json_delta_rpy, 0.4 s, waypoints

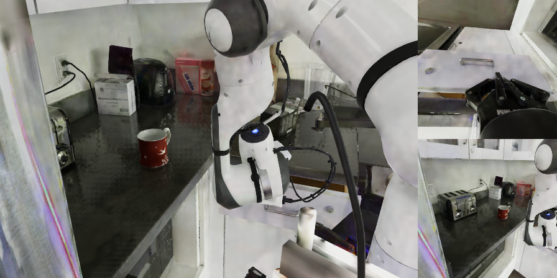R 467 -276 -81, 23 -48 -85, 89 45 -2, 0. Camera -71 489 539, 65 -63 -42, -70 -71 0

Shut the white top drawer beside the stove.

{"arm": {"position": {"x": 26.0, "y": -43.3, "z": 0.0}, "rotation": {"roll": -4.7, "pitch": -3.8, "yaw": -1.8}}}
